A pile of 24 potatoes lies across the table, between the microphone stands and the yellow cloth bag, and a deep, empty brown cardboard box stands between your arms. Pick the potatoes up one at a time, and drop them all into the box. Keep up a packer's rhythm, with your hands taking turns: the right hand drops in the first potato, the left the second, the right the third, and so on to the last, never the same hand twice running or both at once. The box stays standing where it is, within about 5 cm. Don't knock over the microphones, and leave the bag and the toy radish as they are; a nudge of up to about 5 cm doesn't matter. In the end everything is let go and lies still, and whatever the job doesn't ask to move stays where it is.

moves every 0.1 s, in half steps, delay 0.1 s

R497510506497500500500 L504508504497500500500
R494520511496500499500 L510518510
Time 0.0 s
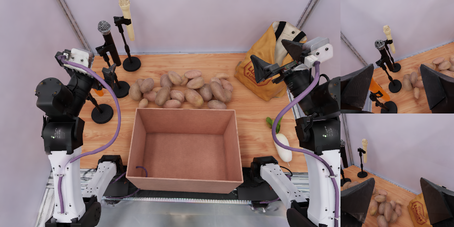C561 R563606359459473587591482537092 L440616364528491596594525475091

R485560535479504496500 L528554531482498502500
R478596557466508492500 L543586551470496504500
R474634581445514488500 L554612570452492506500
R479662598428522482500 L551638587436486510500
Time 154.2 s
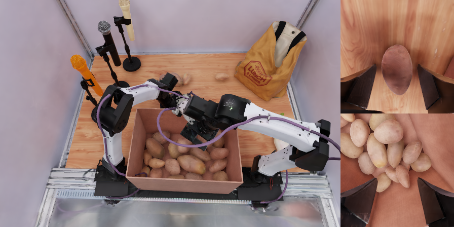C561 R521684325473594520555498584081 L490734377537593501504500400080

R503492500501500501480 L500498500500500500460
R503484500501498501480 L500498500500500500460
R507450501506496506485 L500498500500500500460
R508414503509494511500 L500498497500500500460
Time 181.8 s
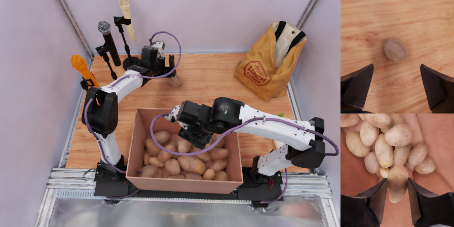C561 R517682321472594518549498587041 L486701420538559571593476471091

hold
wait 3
R499500501500500500540 L504520501501496499500
R499500501500500500540 L510540507504492499500
R499500501500500500539 L521574518508490497500
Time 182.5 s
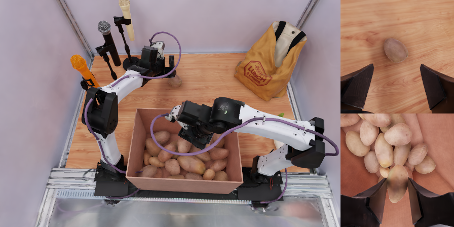C561 R517682321472594518549498587076 L486703420537559571593476472091

R499500501500500500505 L534594534513488496500
L545592542514492494500
L553576546514494494500
L550548546516498493500
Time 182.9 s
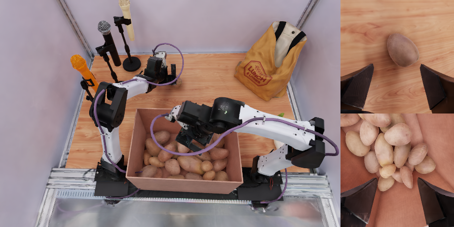C561 R517682321472594518549498587081 L488723423532562572595477477091

L544528546517498491500
L538508544518498493500
L527518538513498499500
L513520527506496503500
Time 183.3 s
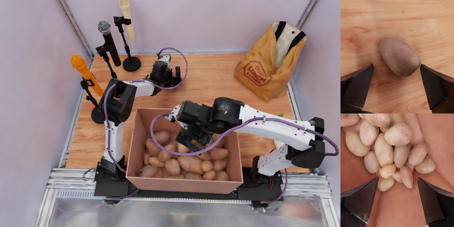C561 R517682321472594518549498587081 L494727427536556575593474475091

L506520520503496506500
L496514516501494507500
L493514513501494507500
L490514510500494508500
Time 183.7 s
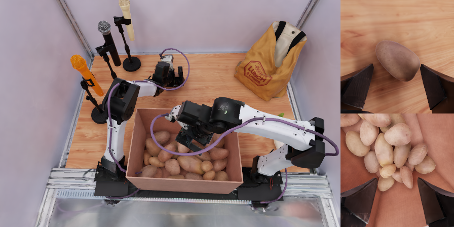C561 R517682321472594518549498587081 L497728428538554575592472474091

L490514510500494508500
L493510510501496507500
L497498508
L501498507
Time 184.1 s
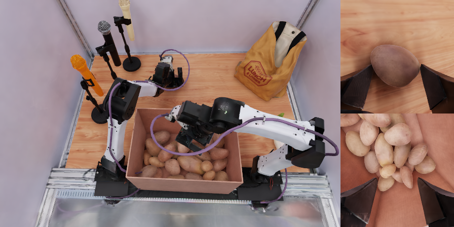C561 R517682321472594518549498587081 L495730429534555576594474476091

L501498504
L503496503
L503496500
L503496500
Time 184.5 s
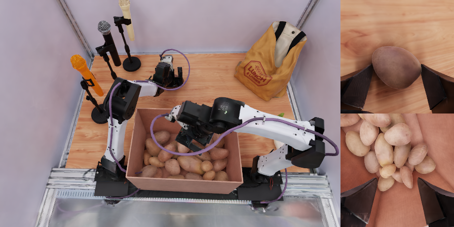C561 R517682321472594518549498587081 L495730430533555577594476476091

L503496500
L503496500
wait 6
R500494500500500503511 L501498501500500500460
R500488500500500503511 L501498501500500500460
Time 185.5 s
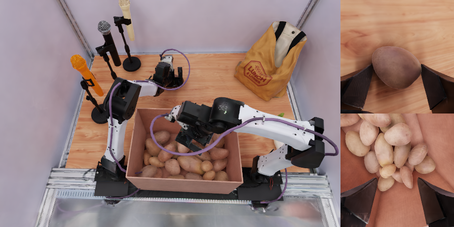C561 R517682321472594518549497587082 L495730430534555576594476476088

R500466503501504504508 L499500501500500500460
R501446504504506507500 L500500500500500500460
R510430513506510508500 L499492499500500500460
R521428521506516506500 L499484499
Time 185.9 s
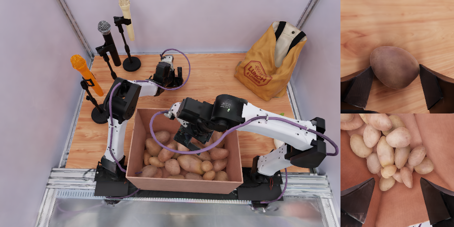C561 R515675321467592520549498587091 L496730430534555576594476476085

R536434535507520504500 L496448490
R540442548508524503500 L494410480
R548454556508524503500 L490358451503504500490
R548458562508524503500 L488304429510508499490
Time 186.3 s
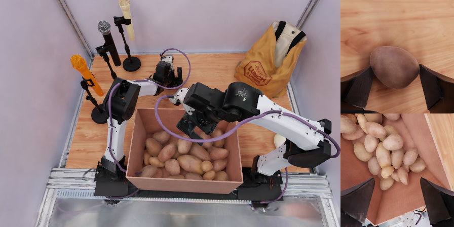C561 R518665327464589527556498583091 L494729428532559574595477477085

R548466568510522504500 L490266411520514497490
R548468570511522506500 L495262391523522497490
R546476573513520507500 L498292371517530503490
R544476575514520508500 L496330356507536510490
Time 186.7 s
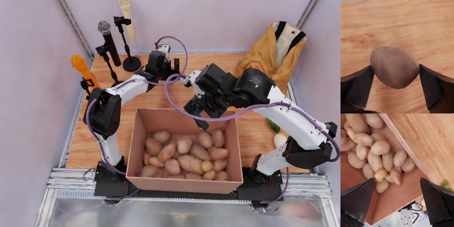C561 R525660339467587536569497572091 L492692415537552577593480469085

R539478578516518513500 L494356347497538517490
R532478579518518515500 L496358342493542521490
R526482579518518518500 L502344339492546523490
R523488579517516517500 L499334333492548523490
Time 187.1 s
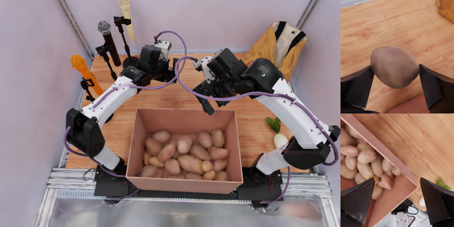C561 R532658352470584546579495562091 L491673394543559568588490454085

R520498579516516515500 L495354315486548526490
R516502583516514515500 L488382299480548528490
R513504583514514514500 L481436278472546534490
R510504586513514515500 L475476270466544540490
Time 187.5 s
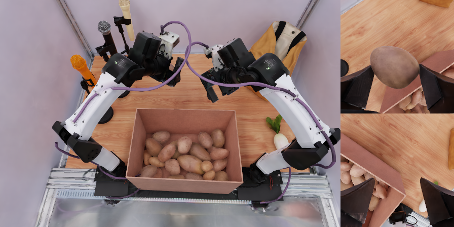C561 R537658363472580553585495553091 L493650373551564557577496436085

R510502589511512514500 L471536274462540544490
R509510593510512513500 L465570285463534545490
R510510592507510510500 L464616323468526544490
R509502590509508511500 L464644355472520543490
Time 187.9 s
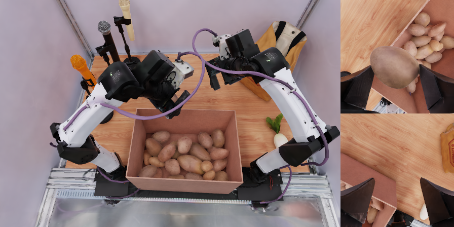C561 R542659375475577559590497543091 L494653339547582532557499418085

R507492581509506511500 L470646408479510535490
R505478572511504511500 L486630446486506526490
R500472554513500510500 L504590479493500510490
R497474537511498508500 L513560490499498499490
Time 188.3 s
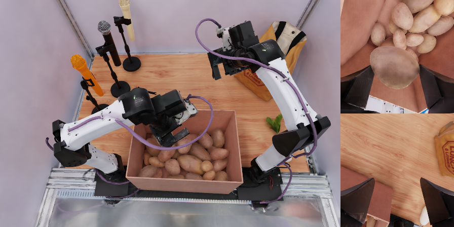C561 R545661386478576561593498537091 L488677323527595516548502412085

R494480523507496507500 L514524494500498492490
R492484517507494507500 L510510496501498490490
R490488513506494506500 L504500496500496492490
R492492509504496504500 L500500494500496492490
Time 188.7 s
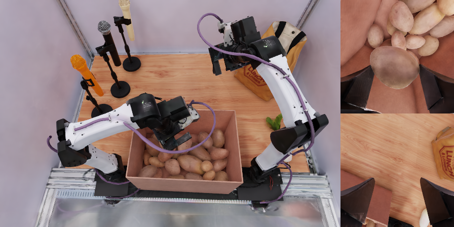C561 R546659389477575562593498536091 L489682323526595516547502412085

R492492509504496504500 L499500493500496494490
R493492507504496504500 L496500493500496494490
R493492507504496504500 L497500494
R496492507504498504500 L499500496
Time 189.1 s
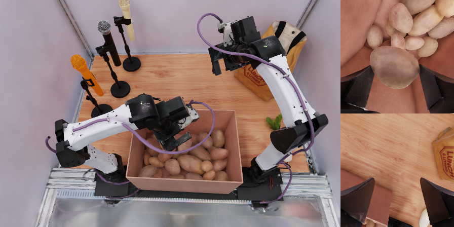C561 R545659389476575562593499538091 L489682322528595516548501412085

R497492506
R499494504
R499496501
hold
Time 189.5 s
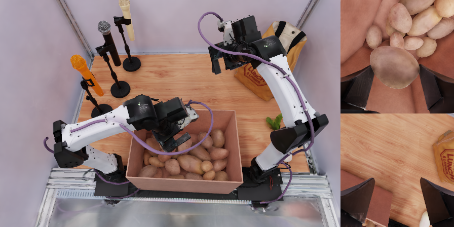C561 R544658390474573563592500538091 L489682322529594517549500413085

hold
hold
L500502500499502501514
L500502500499502501507
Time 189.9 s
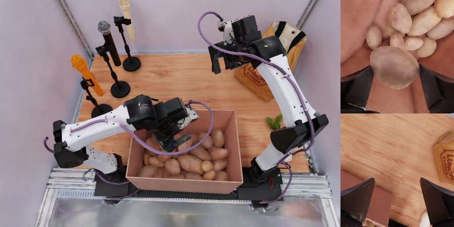C561 R544658390474573563592500538091 L489682322529594517549500413085

L500502500499502501507
hold
hold
hold
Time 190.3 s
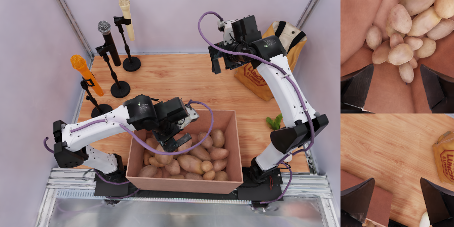C561 R544658390474573563592500538091 L489682322530594517549500413091

hold
hold
hold
L497488500500500500500
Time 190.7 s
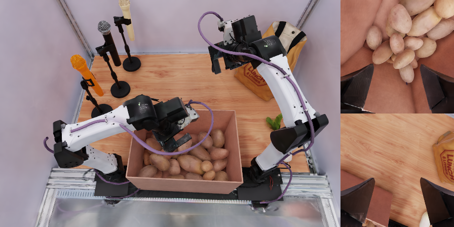C561 R544658390474573563592500538091 L489682322530594517549500413091

L497476500501498499500
L483430526511486489500
L469386548520478477500
L442364592531464460500
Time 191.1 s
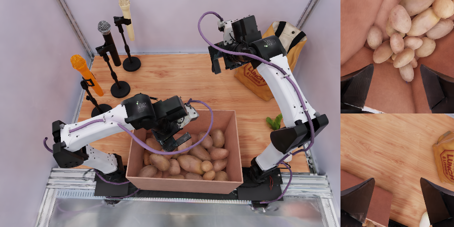C561 R544658390474573563592500538091 L489678323532593518549500413091

L412362626539454452500
L403378626539458457500
L423384612538468462500
L465408578530486473500
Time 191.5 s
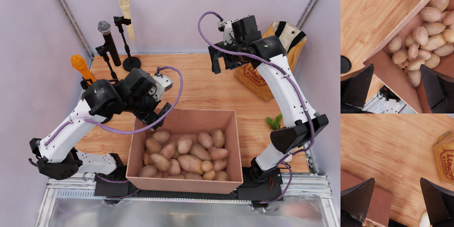C561 R544658390474573563592500538091 L474657343542579545572501431091

L489434554520496480500
L506460528513504487500
L511472517507506490500
L513478510506504491500
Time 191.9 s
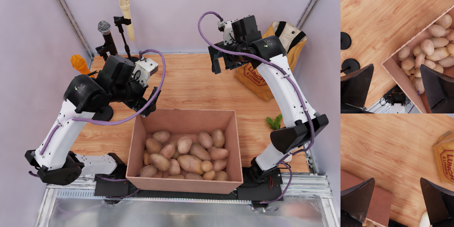C561 R544658390474573563592500538091 L472652348545574550574501432091

L513478510506502491500
L509478508506502491500
L509478508506500491500
L509480508507500493500
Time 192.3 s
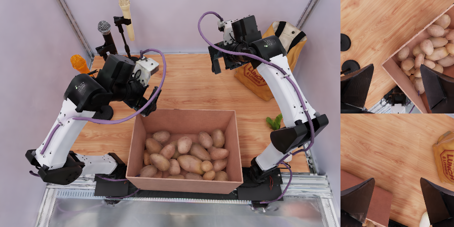C561 R544658390474573563592500538091 L472651348546573550573501431091

L507486507506500494500
L504494504
hold
hold
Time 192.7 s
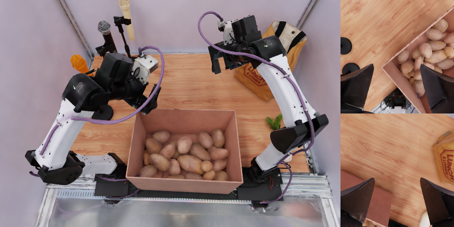C561 R544658390474573563592500538091 L473649349548571552573501431091

hold
hold
hold
hold
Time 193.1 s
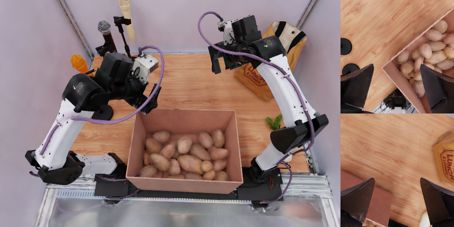C561 R544658390474573563592500538091 L473649349548570552573501431091

hold
hold
hold
hold
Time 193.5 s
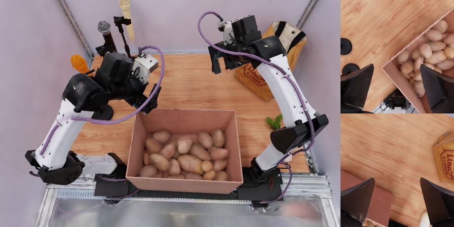C561 R544658390474573563592500538091 L473649349548570552573501431091

hold
hold
hold
hold
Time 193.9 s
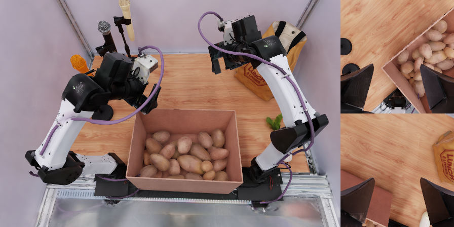C561 R544658390474573563592500538091 L473649349549570552573501431091

done
